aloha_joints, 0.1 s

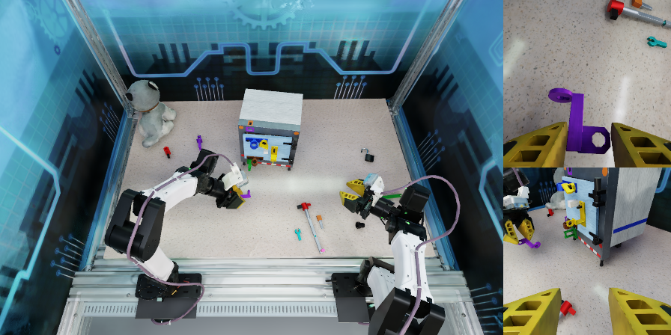R joints -25 48 23 -13 -70 -36, 243 -241 185, 63 75 -21, 76 -65 -1, 33. L joints -21 93 51 -26 42 38, 269 83 77, 1 -71 -70, -93 -27 26, 32. Camera -151 34 984, 51 1 -86, 0 -100 -1
[-0.360, 1.629, 0.893, -0.451, 0.732, 0.662, 0.34, -0.435, 0.846, 0.399, -0.219, -1.222, -0.626, 0.36]

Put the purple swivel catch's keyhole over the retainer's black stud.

[-0.442, 1.494, 0.818, -0.243, 0.575, 0.252, 0.00, -0.435, 0.846, 0.399, -0.219, -1.222, -0.626, 0.36]
